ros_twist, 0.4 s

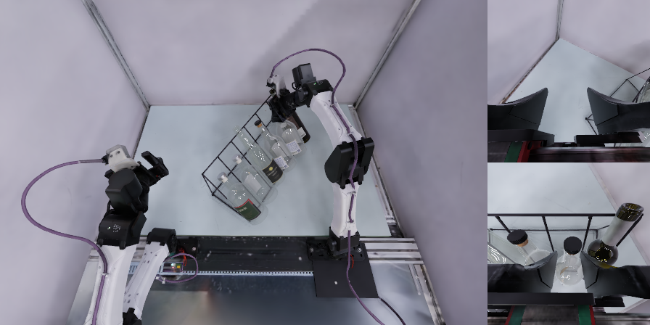R 495 -102 197, 38 60 -70, 83 -55 -2, 50. L 217 343 264, 92 30 -25, 36 -90 25, 86. Camera -121 11 856, 51 3 -86, 1 -100 -2

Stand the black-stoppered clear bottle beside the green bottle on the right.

right_twist: {linear: {x: 0.005, y: 0.006, z: -0.006}, angular: {x: -0.01, y: 0.00, z: 0.00}}
right_gripper: {position: 0.050}
left_twist: {linear: {x: 0.000, y: 0.000, z: 0.000}, angular: {x: 0.00, y: 0.00, z: 0.00}}
left_gripper: {position: 0.086}
